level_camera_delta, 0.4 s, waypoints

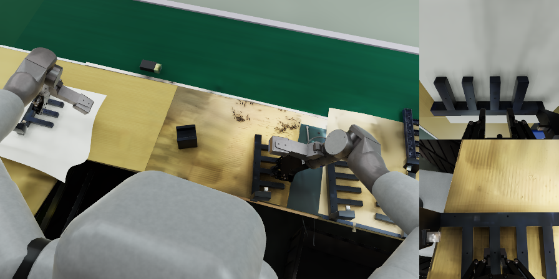R 196 1011 405, -55 83 6, 11 0 99, 14. L -541 975 617, -42 90 11, -23 1 -97, 32. Camera 1025, 0 89 45, 100 0 0

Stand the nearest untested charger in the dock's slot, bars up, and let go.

R489443504500490490486 L533471489497479479501
